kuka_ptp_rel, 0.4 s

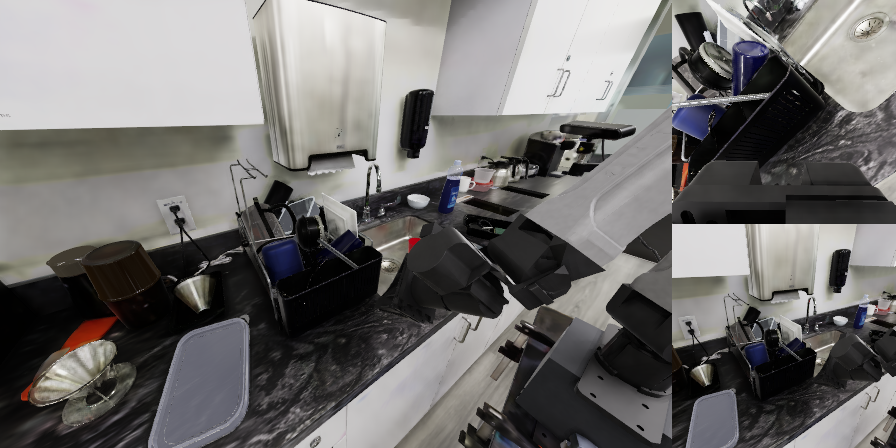R joints 52 92 34 8 40 85, 281 237 285, 81 0 -59, -44 -67 -60, 9. Camera 84 463 620, 75 -47 -47, -53 -84 -1

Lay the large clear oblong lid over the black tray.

PTP_REL {A1 5.09, A2 8.13, A3 9.64, A4 -0.99, A5 0.14, A6 -3.56}
GRIP(10.2)
